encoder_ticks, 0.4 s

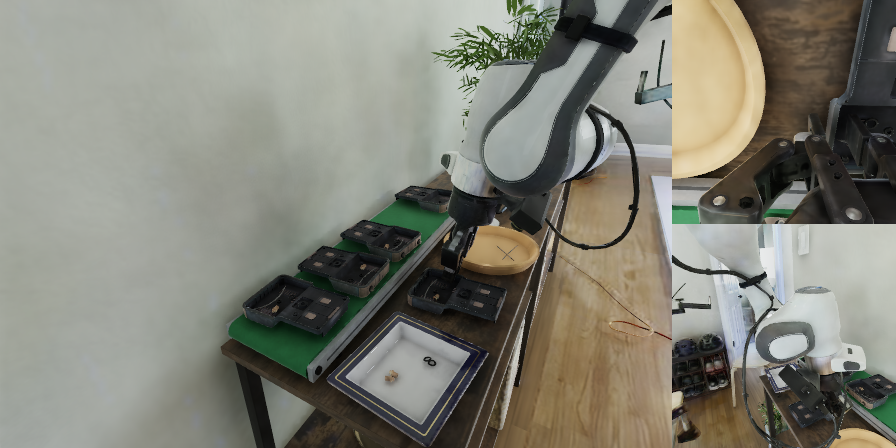R joints -11 25 1 -133 8 171 -19, 552 -96 26, 20 0 -98, -2 100 0, 24. Camera 380 463 390, 55 -73 -42, -82 -57 -7
1928,2333,2058,530,2133,3990,1828,24

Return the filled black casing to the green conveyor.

1930,2329,2057,525,2133,3991,1829,21
